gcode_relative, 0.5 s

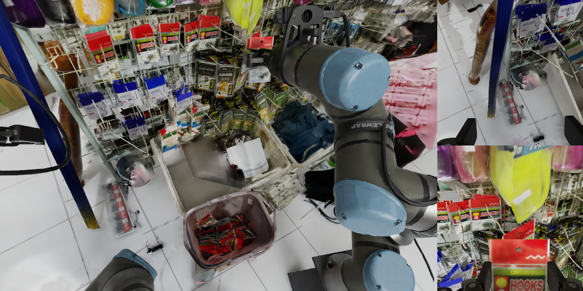R 512 -105 896, 88 4 -46, 5 -100 0, 59. L 375 442 795, 46 -3 -89, -1 -100 3, 88. Camera 53 112 1229, 52 -17 -84, -17 -98 9

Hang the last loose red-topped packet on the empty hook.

T1 G91 G1 X16.6 Y1.0 Z-13.8 A0.5 B-6.4 C0.0 S48.5
